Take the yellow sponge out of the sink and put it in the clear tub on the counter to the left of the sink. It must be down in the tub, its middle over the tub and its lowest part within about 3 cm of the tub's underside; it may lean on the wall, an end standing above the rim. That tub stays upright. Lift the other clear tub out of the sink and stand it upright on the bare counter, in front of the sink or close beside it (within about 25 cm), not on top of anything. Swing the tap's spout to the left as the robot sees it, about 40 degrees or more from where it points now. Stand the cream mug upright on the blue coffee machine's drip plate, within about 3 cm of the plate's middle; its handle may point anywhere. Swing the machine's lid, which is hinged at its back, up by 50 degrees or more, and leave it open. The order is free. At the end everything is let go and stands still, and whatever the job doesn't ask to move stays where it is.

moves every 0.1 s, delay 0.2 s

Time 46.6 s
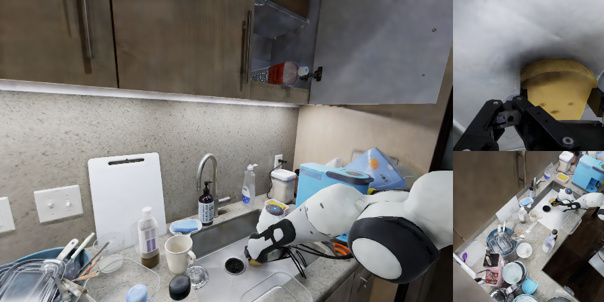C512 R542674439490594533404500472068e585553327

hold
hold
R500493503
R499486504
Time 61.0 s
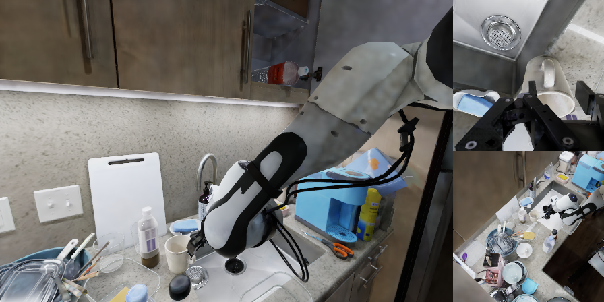C512 R480609375458587527446500416050e573484305

hold
R499505501
R497511503
R494520507500499500500
R490526510
R487528513
R484528514
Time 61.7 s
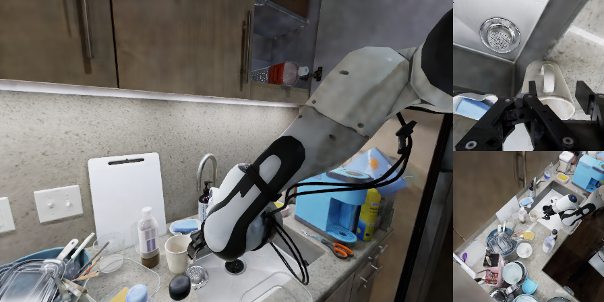C512 R479612375458587526447500415050e572486306

R483526513
R482525513
R485517510
R488510507
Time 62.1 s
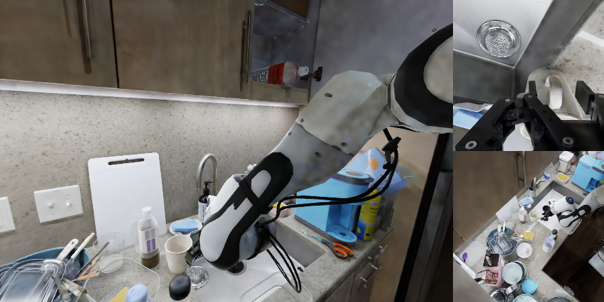C512 R477620378458587526447499415050e569493309

R490504505501498500460
R492500503501498500460
R493499502501499500460
R495500502501499500463
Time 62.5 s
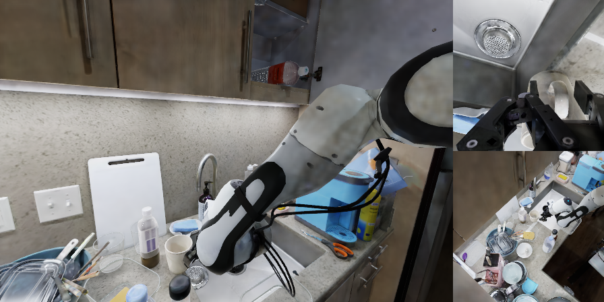C512 R475623379458587526447499415042e568497310

R496501501501499499473
R498502501500499499482
R499502500500500499491
R500502500500500499491
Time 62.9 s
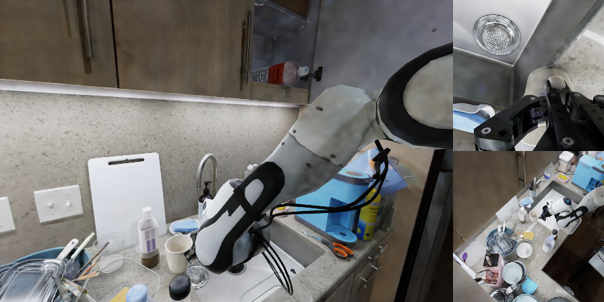C512 R474622380457586526448500415009e568497310

R500502499499501499491
hold
R501502499
R501502499
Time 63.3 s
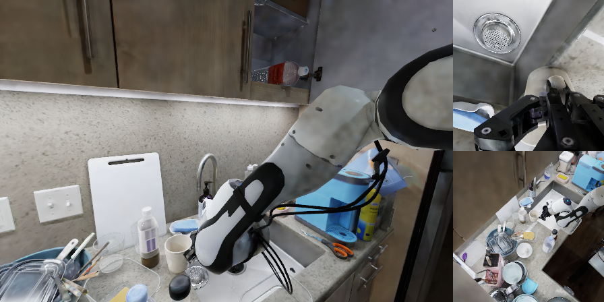C512 R474622380457586527448500415009e568497310

R501502499
R501495499
R502488499
R502475499
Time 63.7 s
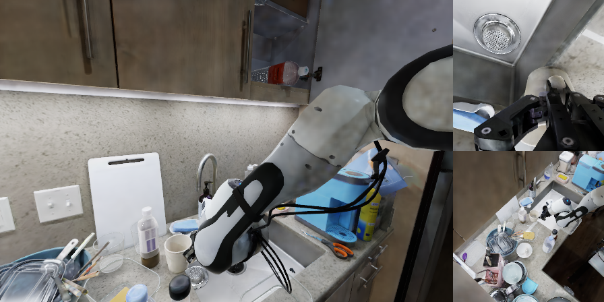C512 R474622380457587527447500415009e567497309

R502462499
R502445499
R502431499
R505441498
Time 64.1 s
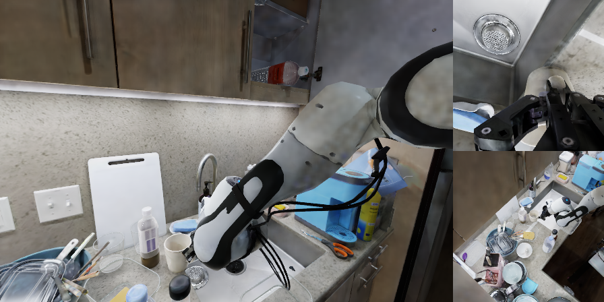C512 R473619380458587525447500415009e568495308

R508457495
R511474494
R511485494
R509488495
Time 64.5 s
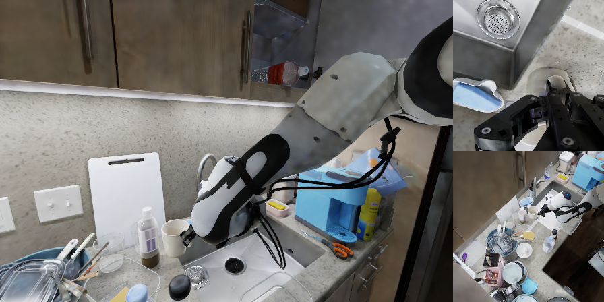C512 R472607381458587525447499415009e570489306

R507486496
R505485497
R504487498
R503492499
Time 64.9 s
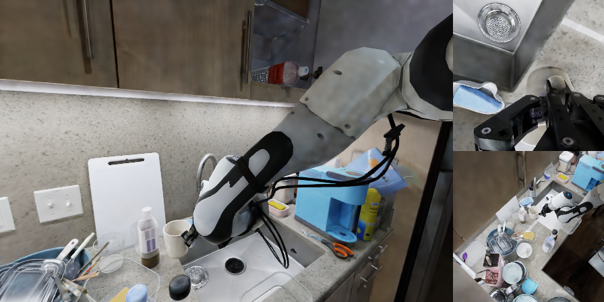C512 R473606380458587525447500415009e571486305

R502497500
hold
R499503502
R498503502
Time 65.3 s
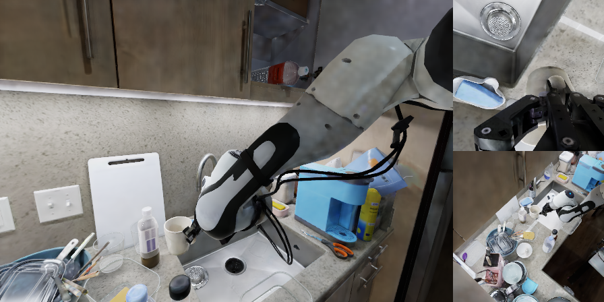C512 R474603379458587526447500415009e572484304

R497502503
R497502503
R497502503
R497502502
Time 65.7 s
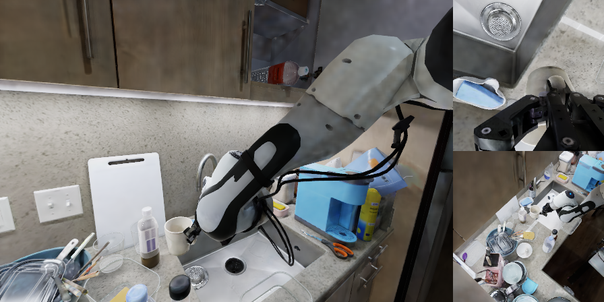C512 R475604379458587526447500415009e572484304

R497502502
R497502502
R497502502
R497501502
R497500502
R498500501
hold
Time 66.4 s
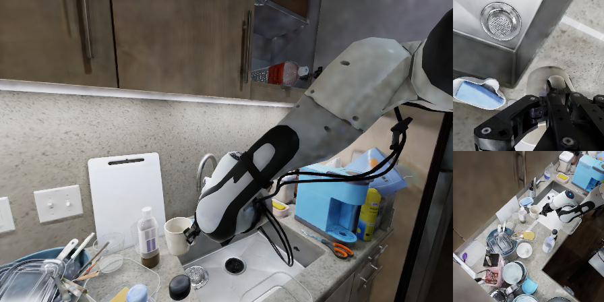C512 R474604379458587526447500415009e572484304

hold
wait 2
R514498502500503500491
R528497505500506500491
R542496508500508500491
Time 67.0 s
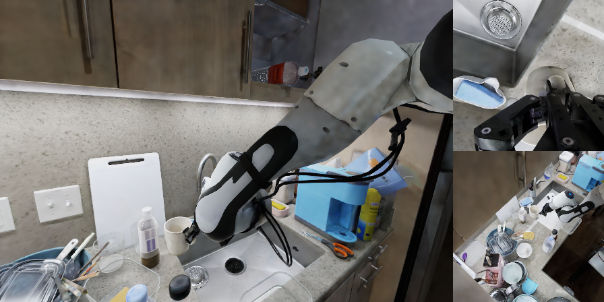C512 R474604380458587526447500415009e572485305

R553494508500510499491
R558490506500511499491
R546488500500508499491
R545487497500508499491
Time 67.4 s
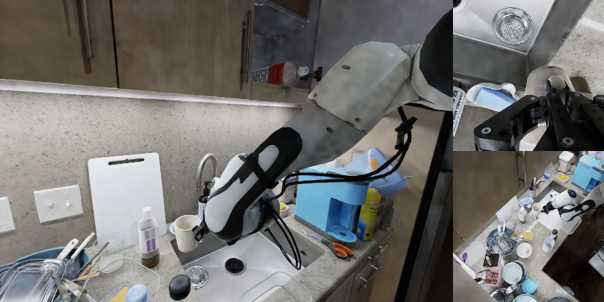C512 R484605385460586531439500421009e574483306

R547487497499509499491
R553488498499510499491
R544489497500508499491
R547488498500508499491
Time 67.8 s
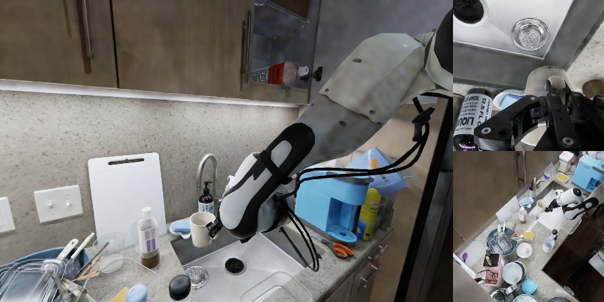C512 R494604387462586534433500426009e577479305

R549488499500509499491
R553488500499510499491
R544489498499508499491
R545488498500508499491
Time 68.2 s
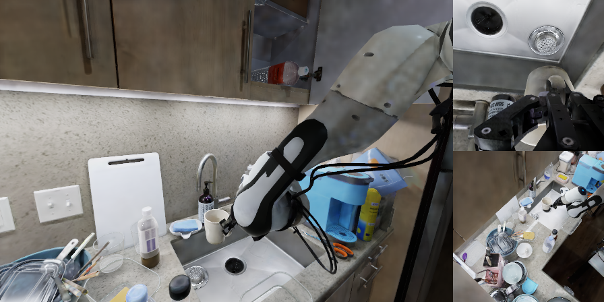C512 R507603391466586538426500433009e581475304

R547487498500509499491
R552487499500510499491
R542489497499508500491
R544488498499508500491
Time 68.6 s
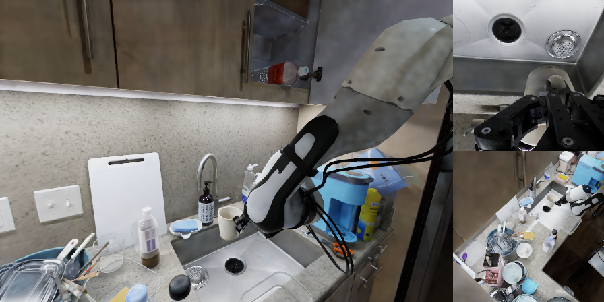C512 R519602393470586541420500440009e585472304

R546488498500509500491
R551488499500510500491
R541489496500507500491
R542489496499508500491
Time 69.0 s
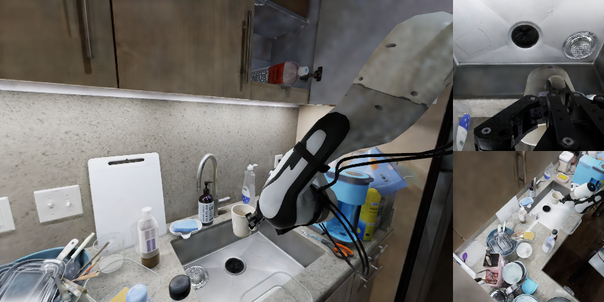C512 R530600396473586543415500447009e588470303

R545488497499509500491
R550488498500510500491
R541488497500508500491
R542490496500508500491
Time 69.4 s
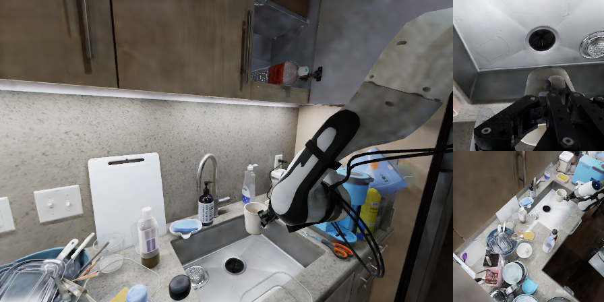C512 R542600399477586545411500455009e592468303

R544490495500509500491
R550491495500510500491
R541491493500508500491
R543492492499508500491
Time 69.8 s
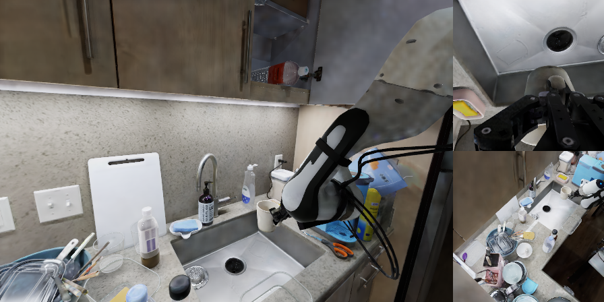C512 R553599401481586547407500463009e595466303

R544492491499508500491
R550492492500510500491
R540492491500508500491
R541493490500508500491
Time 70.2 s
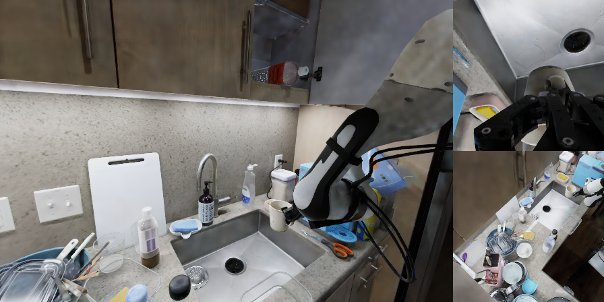C512 R565599401486587548404500471009e598465303

R543494488500508500491
R548495488500509500491
R539494488500507500491
R540495486500508500491
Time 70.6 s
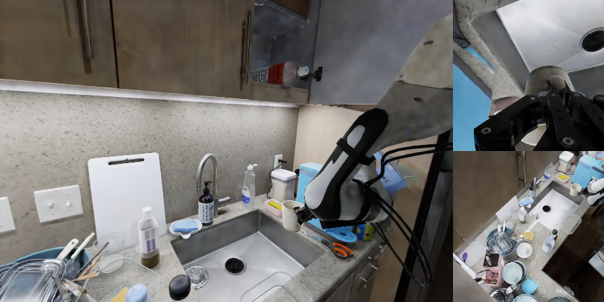C512 R577599402490586549402500480009e602464303

R540495485500508501491
R545497483500509501491
R536496485500507500491
R537496484500506500491
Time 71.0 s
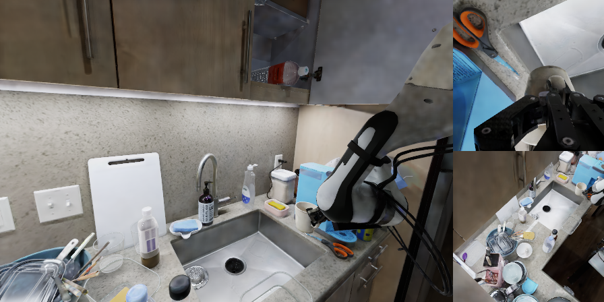C512 R590601401495586550401500489009e605463304

R537497483500507501491
R543498482500508501491
R534497483500506500491
R536497483500506500491
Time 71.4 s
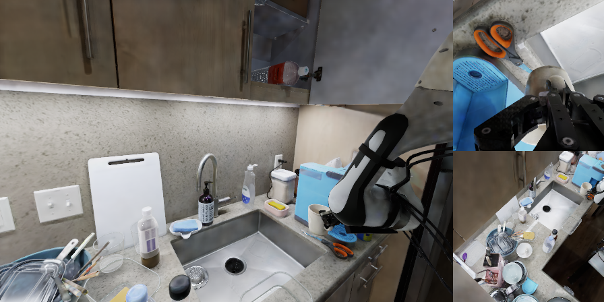C512 R601602399499587550400500498009e609463305

R536497483500506501491
R541498482500507501491
R533497484500505500491
R534500489500505500491
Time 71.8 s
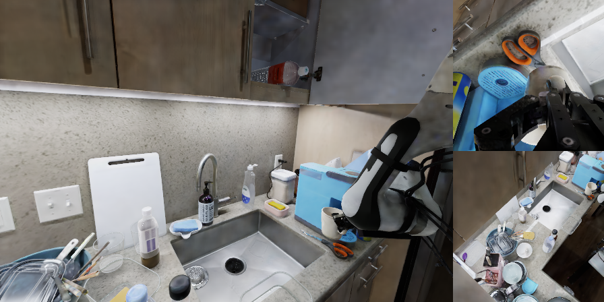C512 R613604397503587550400500505009e613463306

R534503494501506501491
R535505498501506501491
R531511510500505500491
R523515522
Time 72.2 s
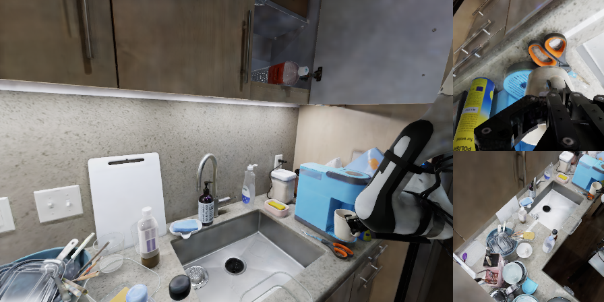C512 R623604396506587550401500512009e617463307

R513515528
R507516530
R506516527
R505515523
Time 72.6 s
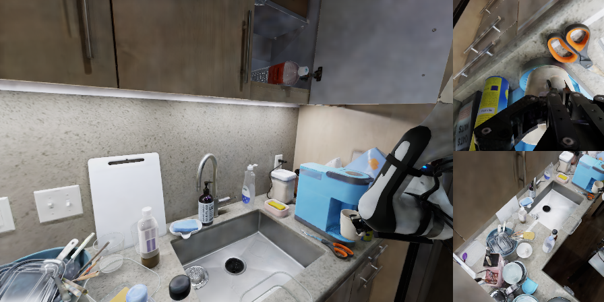C512 R630607401508586550401500516009e620466312

R505512519
R505510515
R504507509
R504507506
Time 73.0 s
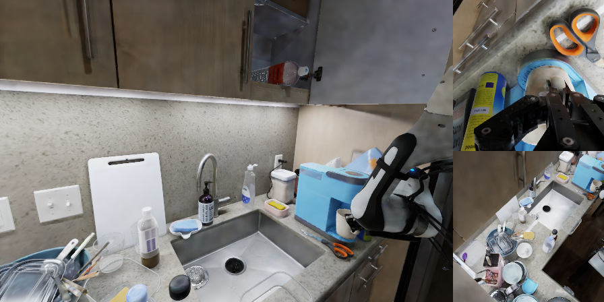C512 R631611409508586551401500516009e621472317

R503507503
R503508503
R503509503
R504509504
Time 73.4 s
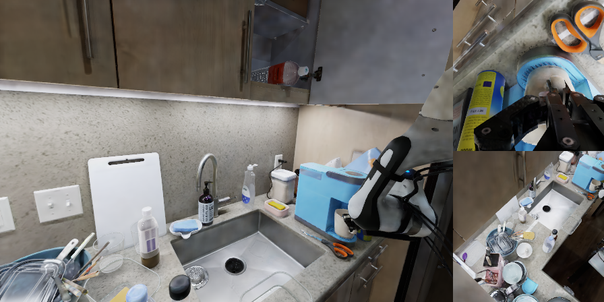C512 R631613411508586551401500516009e621474319

R504507502
R503505500
R503504498
R502504496
